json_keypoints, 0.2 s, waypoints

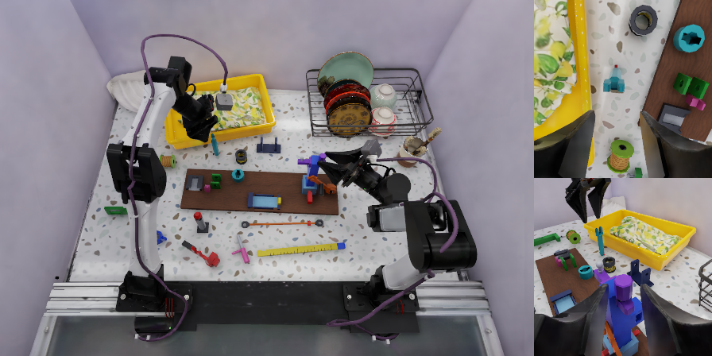R 332 -156 196, 59 79 18, 80 -59 -2, 32. L 464 191 138, 11 -49 -87, -97 -24 0, 46. Camera -159 8 966, 49 -1 -87, 0 -100 1
{"right": {"points": [261.8, -250.7, 174.2, 311.3, -140.7, 196.8, 353.2, -171.6, 195.6]}, "left": {"points": [450.9, 249.7, 242.5, 432.3, 183.6, 138.6, 496.7, 199.3, 138.3]}}

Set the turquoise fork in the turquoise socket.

{"right": {"points": [260.2, -250.9, 200.8, 309.8, -140.6, 222.5, 352.4, -172.1, 220.6]}, "left": {"points": [450.9, 249.7, 242.4, 432.3, 183.6, 138.6, 496.7, 199.3, 138.2]}}
